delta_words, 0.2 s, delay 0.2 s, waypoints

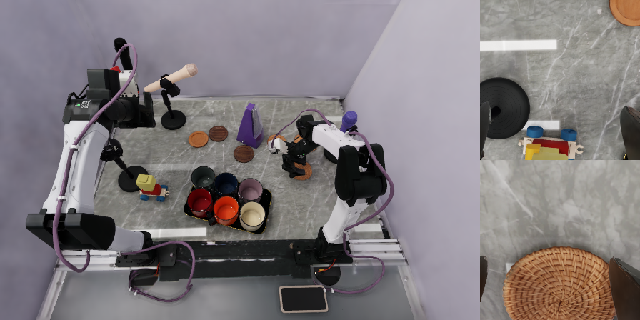R 224 811 458, -43 90 -4, 0 4 100, 84. L -309 563 478, -1 72 69, 100 0 2, 88. Camera 858, 2 86 51, 100 -2 0

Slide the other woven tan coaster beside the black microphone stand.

R left 3 down 6 away 8 tipaway 2 cw 1 open 1 L right 0 tipaway 0 open 1
